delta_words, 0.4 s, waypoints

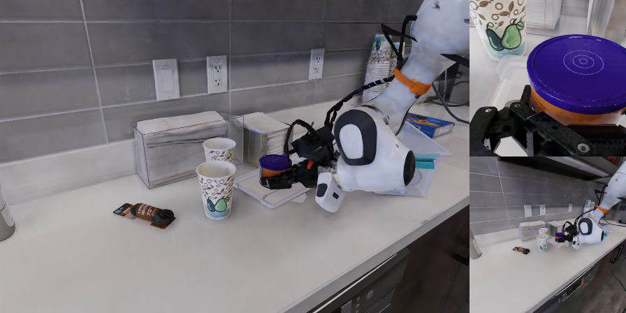R 103 378 728, -67 38 64, 69 1 72, 88. Camera 404, 0 40 91, 100 0 0

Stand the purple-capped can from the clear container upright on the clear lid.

R right 35 up 38 near 35 tipaway 0
